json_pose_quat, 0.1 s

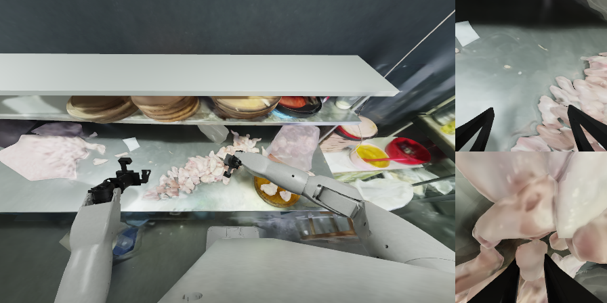R 548 51 32, 28 25 -93, 30 90 33, 28. L 420 523 182, 71 1 -71, 1 -100 -1, 89. Base. Head 0 58. Camera 161 62 822, 52 0 -85, 1 -100 1
{"right": {"position": [0.548, 0.051, 0.032], "rotation": [0.118, 0.173, 0.966, 0.150], "gripper": 0.028}, "left": {"position": [0.420, 0.523, 0.182], "rotation": [0.006, -0.923, -0.003, -0.384], "gripper": 0.089}, "base": [0.000, 0.000, 0.000], "head": [0.000, 1.018]}

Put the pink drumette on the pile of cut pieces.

{"right": {"position": [0.542, 0.045, 0.036], "rotation": [0.114, 0.172, 0.968, 0.143], "gripper": 0.022}, "left": {"rotation": [0.006, -0.924, -0.003, -0.383]}, "head": [0.000, 1.019]}
